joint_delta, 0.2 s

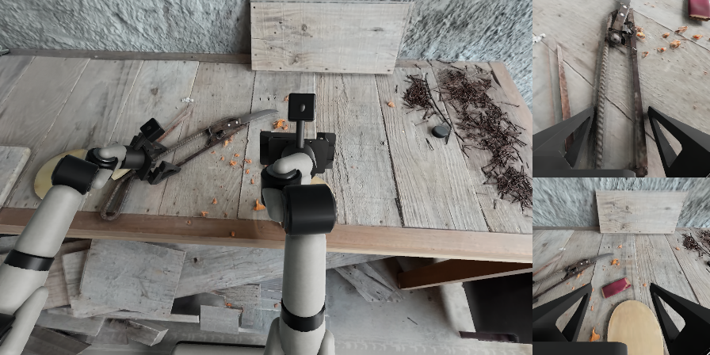R joints -24 9 10 -116 25 78 9, 670 -241 187, 87 0 -50, 0 -100 0, 89. L joints -38 8 -13 -69 -12 42 -55, 717 92 13, 44 -52 -73, -77 -64 -1, 83. Torso joints 629. Base. Camera 333 -207 624, 48 4 -88, 5 -100 -2

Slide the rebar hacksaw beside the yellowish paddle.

R500500500500500500500499 L500500500500500500500470 B500500500
